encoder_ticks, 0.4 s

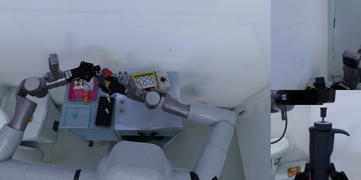R joints 77 33 -92 -104 73 -5 -4, 435 166 300, 34 94 0, 94 -34 1, 38. L joints -73 81 63 -106 -89 10 -47, 441 162 428, 34 -94 0, -94 -34 0, 0. Camera 30 -1 1134, 40 1 -92, 2 -100 0
2926,2420,1002,859,2884,1985,2003,38,1218,2974,2763,847,1035,2159,1518,0

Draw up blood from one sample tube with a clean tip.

2900,2416,983,877,2858,1958,2008,0,1246,2980,2783,843,1049,2117,1516,0
